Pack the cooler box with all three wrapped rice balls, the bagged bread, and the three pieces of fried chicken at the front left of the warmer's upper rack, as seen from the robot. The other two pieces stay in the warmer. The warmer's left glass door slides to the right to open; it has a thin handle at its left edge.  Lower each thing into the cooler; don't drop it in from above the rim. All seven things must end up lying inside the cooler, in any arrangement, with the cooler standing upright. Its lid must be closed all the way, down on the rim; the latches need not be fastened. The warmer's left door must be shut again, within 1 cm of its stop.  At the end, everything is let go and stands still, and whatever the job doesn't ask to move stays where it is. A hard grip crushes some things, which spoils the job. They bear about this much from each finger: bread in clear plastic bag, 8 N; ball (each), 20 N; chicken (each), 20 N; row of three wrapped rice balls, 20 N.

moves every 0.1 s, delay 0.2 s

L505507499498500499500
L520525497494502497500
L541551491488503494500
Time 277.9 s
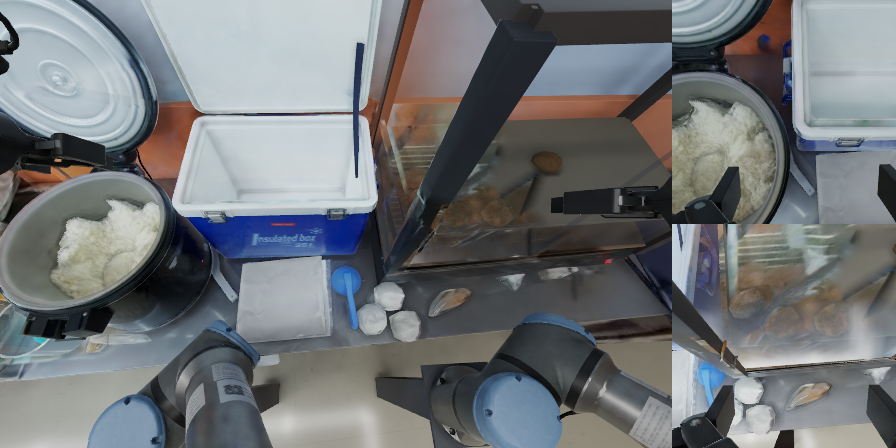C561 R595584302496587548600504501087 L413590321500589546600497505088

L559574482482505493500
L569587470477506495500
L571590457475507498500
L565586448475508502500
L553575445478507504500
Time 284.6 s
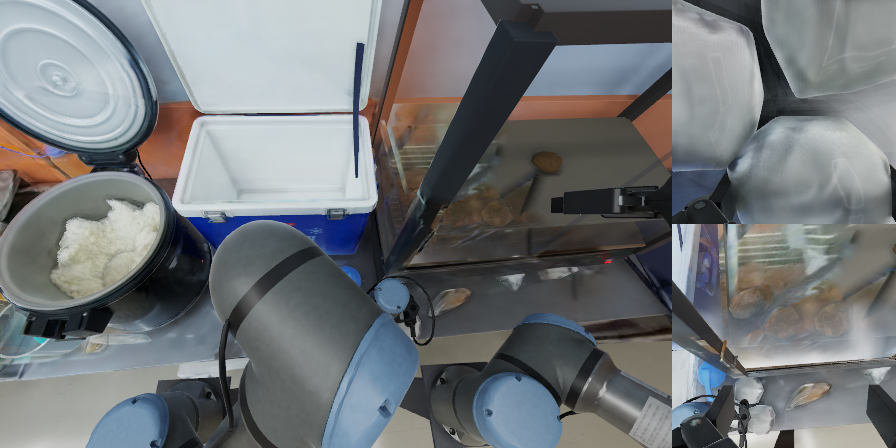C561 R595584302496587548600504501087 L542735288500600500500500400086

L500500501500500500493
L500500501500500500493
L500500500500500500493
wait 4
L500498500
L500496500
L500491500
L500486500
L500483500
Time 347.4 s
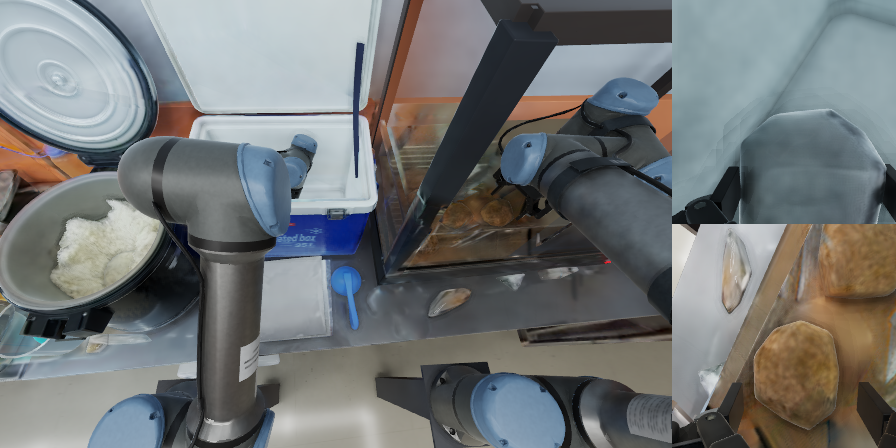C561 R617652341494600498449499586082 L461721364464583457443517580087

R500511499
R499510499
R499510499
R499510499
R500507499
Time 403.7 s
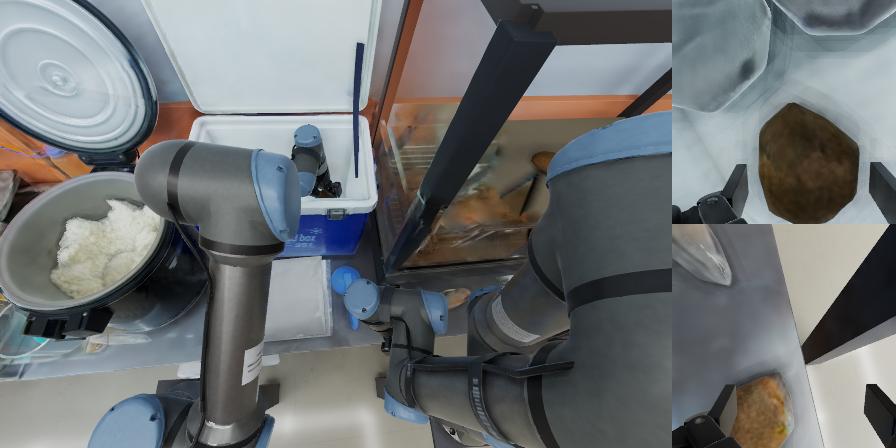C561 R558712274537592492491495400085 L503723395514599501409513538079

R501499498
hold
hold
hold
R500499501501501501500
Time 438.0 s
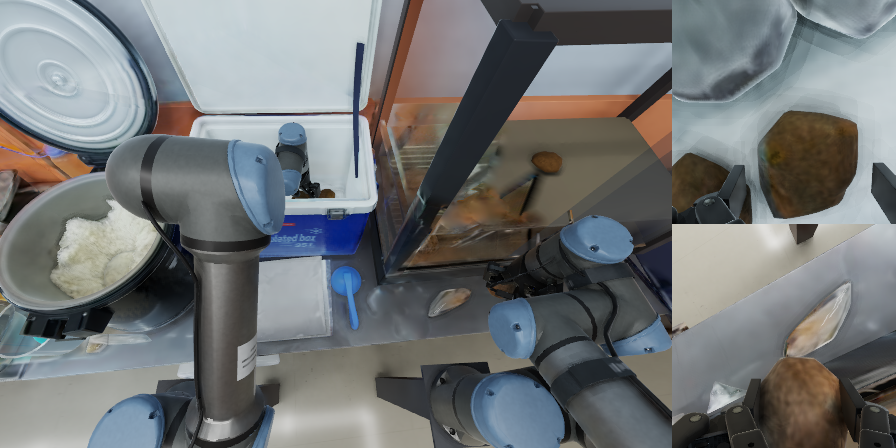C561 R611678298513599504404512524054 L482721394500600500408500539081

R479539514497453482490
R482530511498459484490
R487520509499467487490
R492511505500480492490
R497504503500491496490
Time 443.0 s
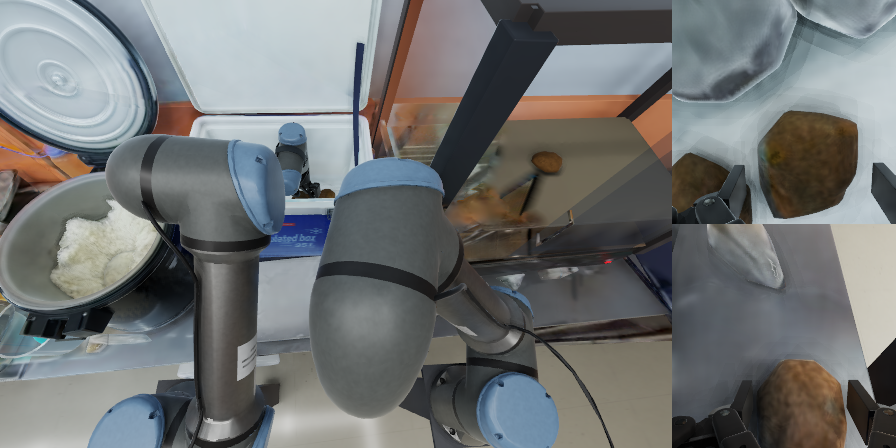C561 R563733286567574503504501400076 L482721394500600500408500539081

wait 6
R498495500
R496491500
R494486500
R494485500
R494486499
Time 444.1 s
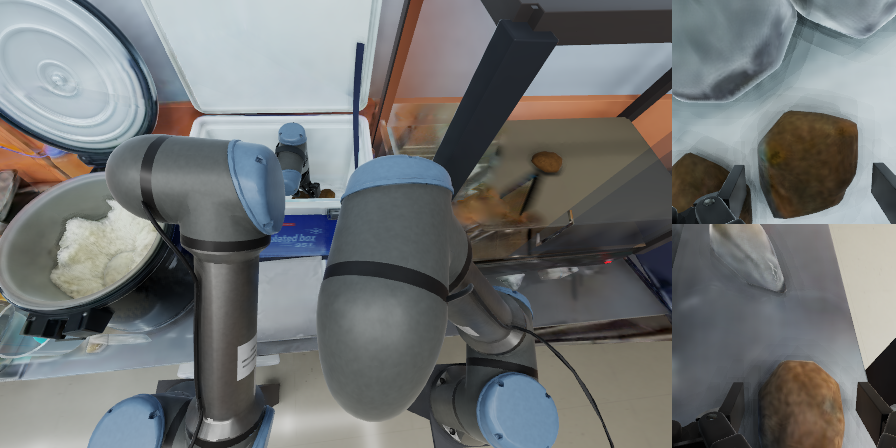C561 R562730286567574503504501400076 L482721394500600500408500539081

R494486499
R494486499
R493484500
R494488500
R496494500
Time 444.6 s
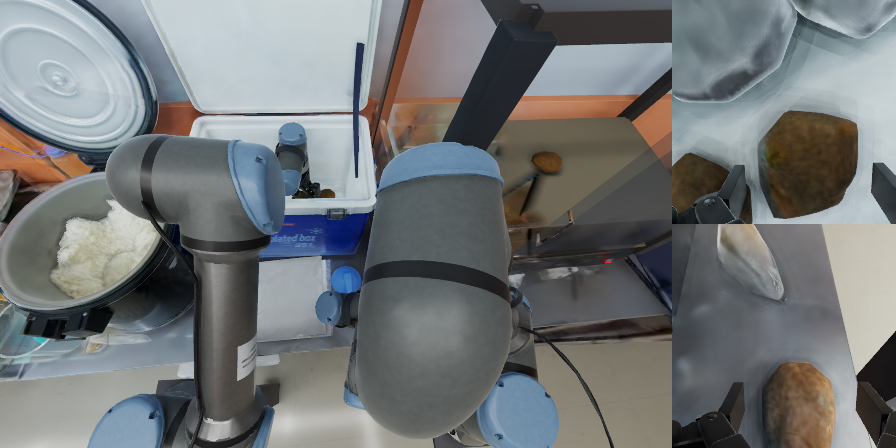C561 R560724286567574503504501400076 L482721394500600500408500539081

R499499499
hold
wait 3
R502496499500501502500
R506486497501505507500
R512476494503509513500
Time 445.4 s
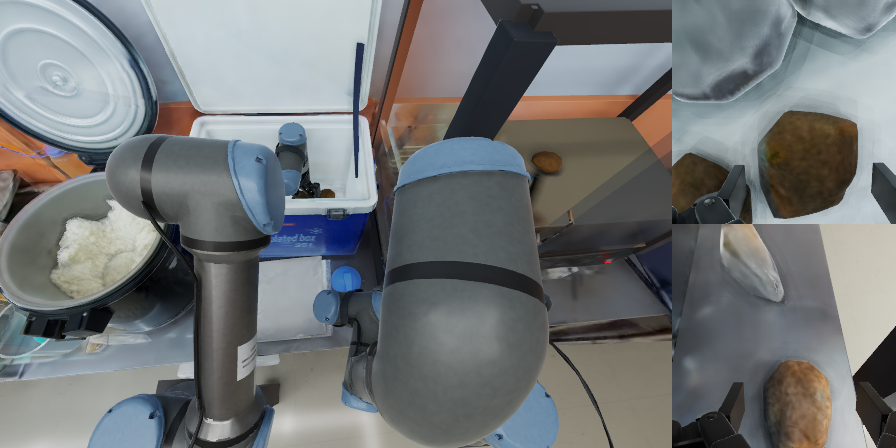C561 R559722285567574503504501400076 L482721394500600500408500539081

R517470491504513517500
R520472490504513518500
R519478490503512516500
R514487493503508511500
R506495496501504505500
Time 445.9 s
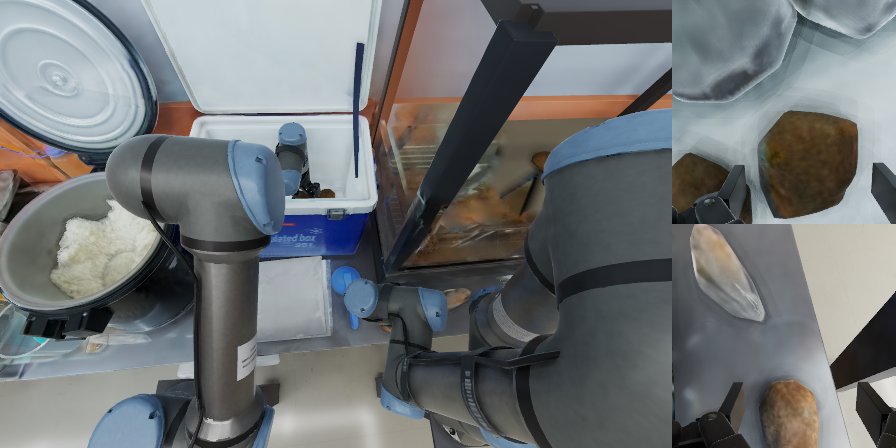C561 R566711282548588498486505401076 L482721394500600500408500539081

hold
hold
hold
hold
R501499501
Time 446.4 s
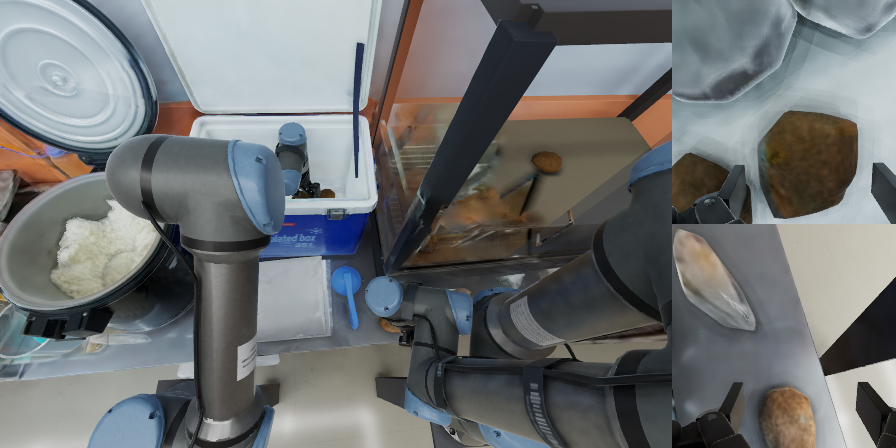C561 R568710281544590497483505402076 L482721394500600500408500539081

R506498504498497501500
R512496507495494502500
R518495510493491503500
R522493511492490504500
R525493512491488504500
R526492510491488504500
R524494508493489503500
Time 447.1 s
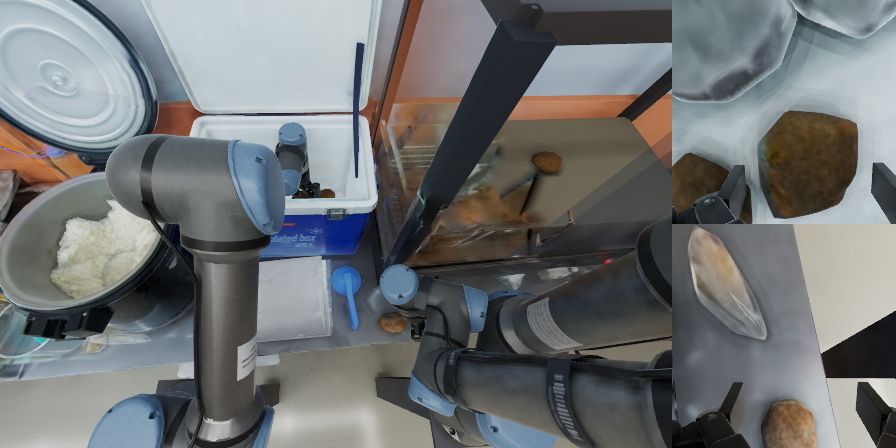C561 R575707285540592493496494400076 L482721394500600500408500539081

R519494506495492503500
R514497504497495502500
R507498502498497501500
hold
hold
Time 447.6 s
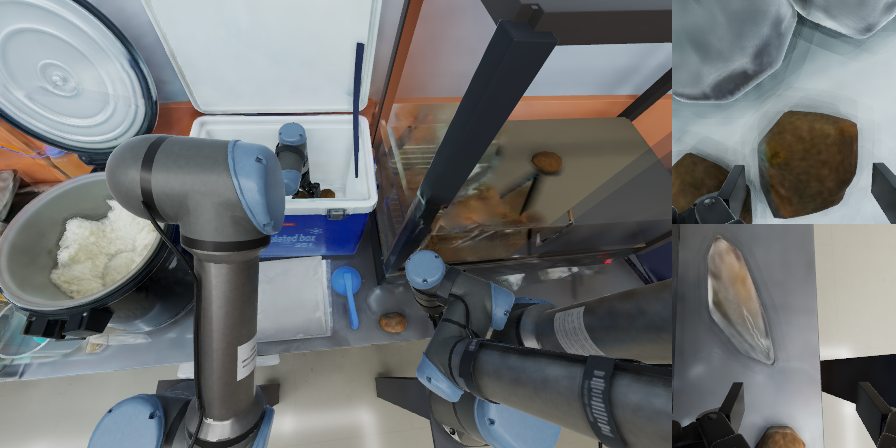C561 R583705287537592490508486401076 L482721394500600500408500539081

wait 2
R502499500
R507498501498497501500
R515496503496494502500
R523495503494491503500
R527493503494489504500
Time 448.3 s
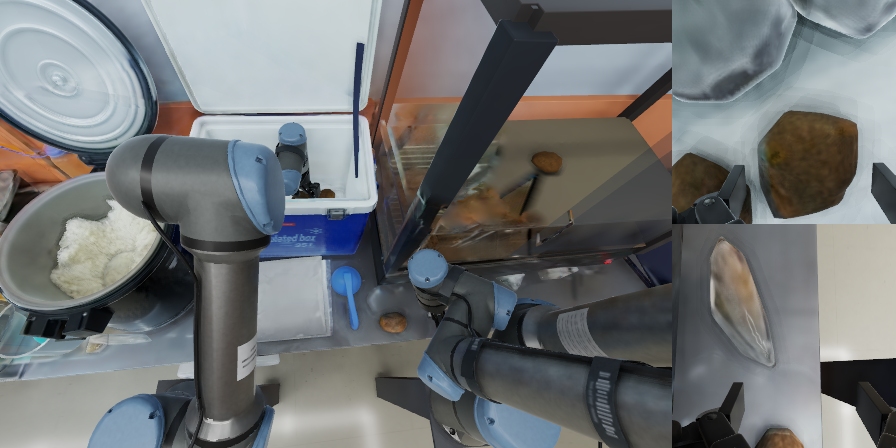C561 R585705287536593489512484402076 L482721394500600500408500539081

R529493502494488504500
R530493500494488504500
R528494499495489504500
R523495498496491503500
R515497498497494502500
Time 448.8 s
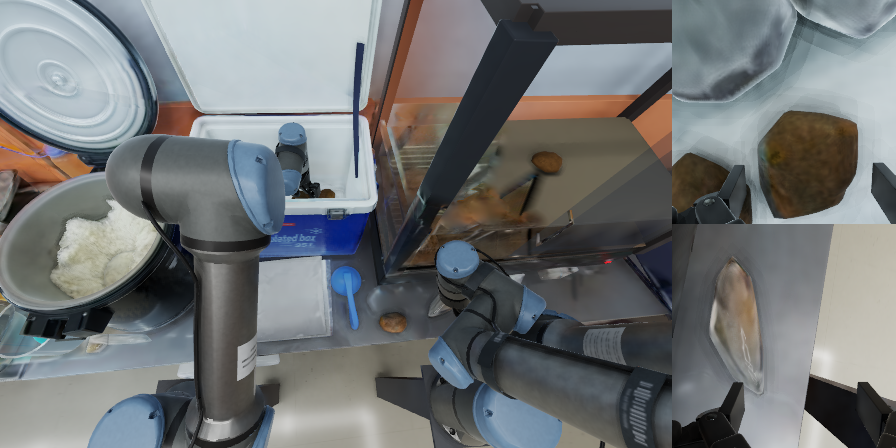C561 R597701288533594487530477407076 L482721394500600500408500539081

R507499498
R502500499
hold
hold
hold
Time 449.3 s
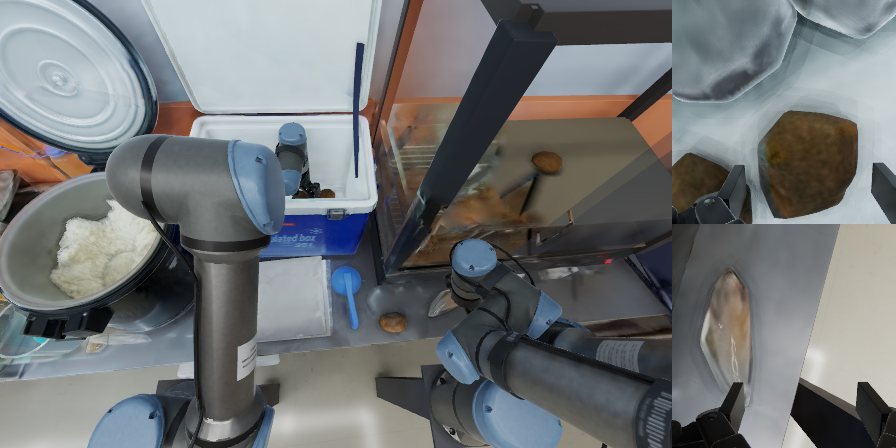C561 R601701288532594486535475410076 L482721394500600500408500539081

R502500499
R508498499499497501500
R516496497497494502500
R524494495496490503500
R529494492495489503500
R531493491496488504500
R531493489495488503500
R527494489496489503500
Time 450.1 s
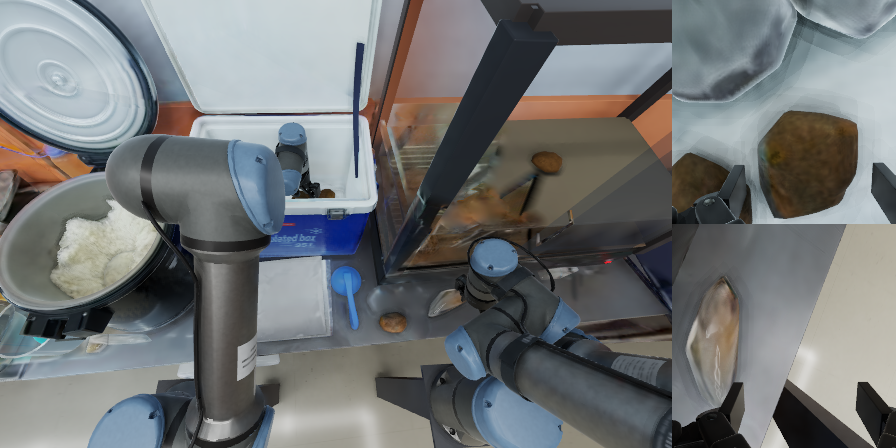C561 R611698285529595485548472417076 L482721394500600500408500539081

R522495489496491502500
R514497493498494502500
R507498496499497501500
R502500499
hold
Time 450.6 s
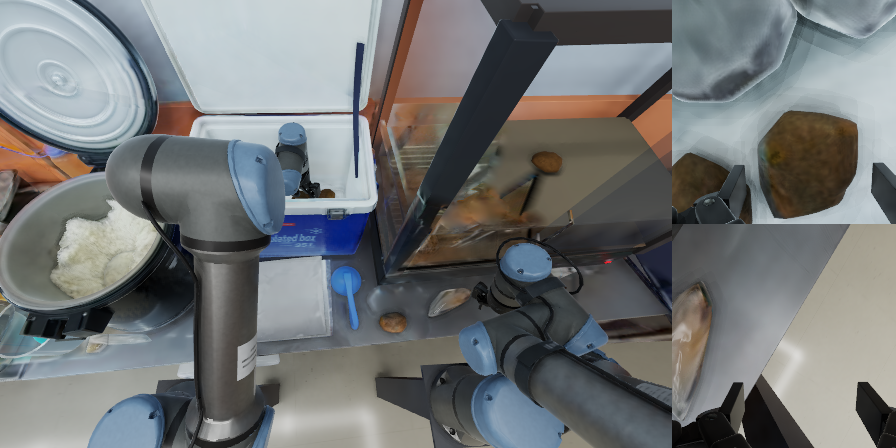C561 R619696282527595485559471425076 L482721394500600500408500539081

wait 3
R503500498
R508498495499497500500
R515496491498493501500
R522495486496490502500
R526494482496489503500
R527493479496488503500
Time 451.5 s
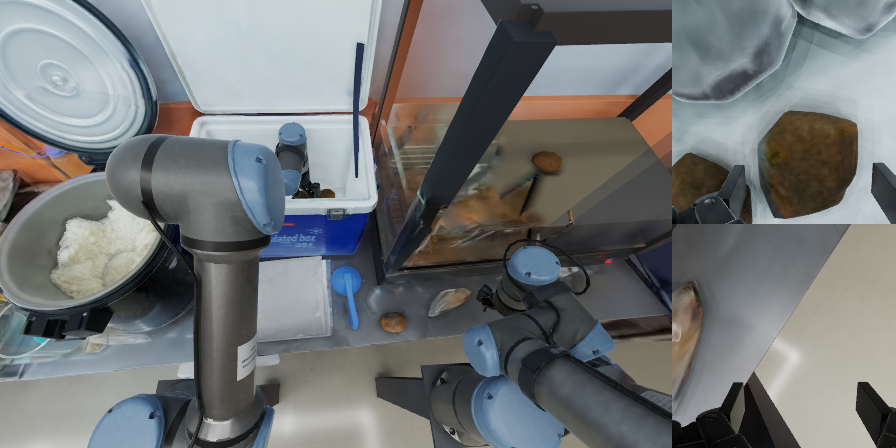C561 R624695279527595485565470430076 L482721394500600500408500539081

R525492479496488503500
R522494479496489503500
R518495482497491502500
R512496489498494502500
R505499494499497501500
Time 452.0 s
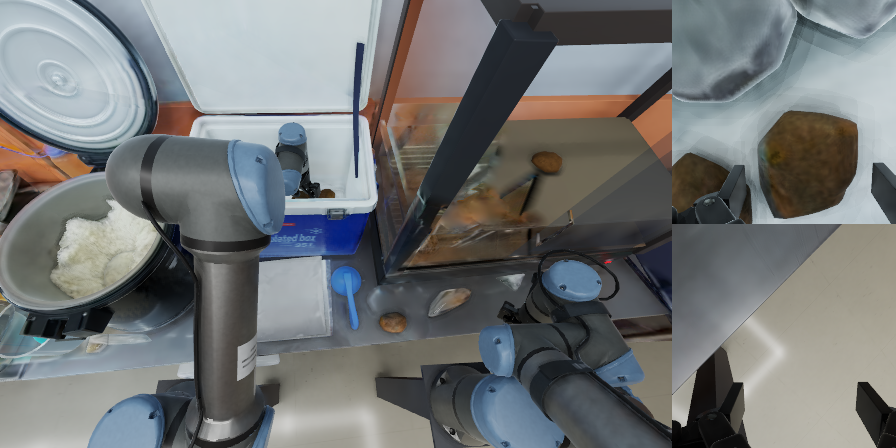C561 R635692270526595483577469444076 L482721394500600500408500539081

hold
hold
hold
hold
R499498503
